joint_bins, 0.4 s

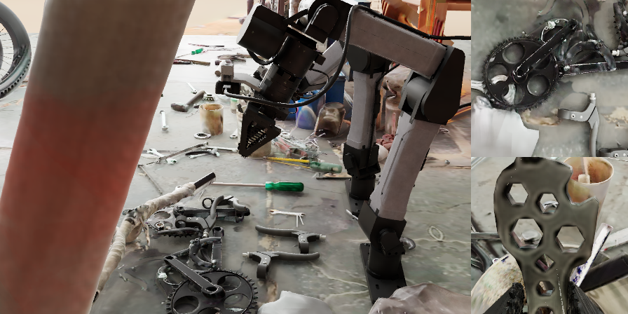R joints -51 90 51 12 -17 -8, 320 -498 172, 75 -49 -45, -55 -83 -1, 28. L joints 13 77 99 -84 5 10, 275 218 314, 47 2 -88, 2 -100 -1, 94. Camera 206 1013 612, 10 -92 -38, -99 -11 0

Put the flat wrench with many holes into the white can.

128 128 129 127 128 128 0 128 128 128 128 128 128 255
